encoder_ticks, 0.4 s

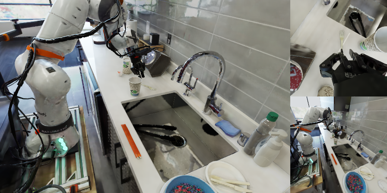R joints 27 37 19 -99 -44 121 -52, 519 374 247, 23 -37 -90, -85 -53 0, 32. Camera 125 -607 806, 33 75 -57, 93 -37 5
2358,2473,2264,919,1546,3423,1461,32

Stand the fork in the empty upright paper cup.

2390,2512,2239,981,1528,3367,1497,32
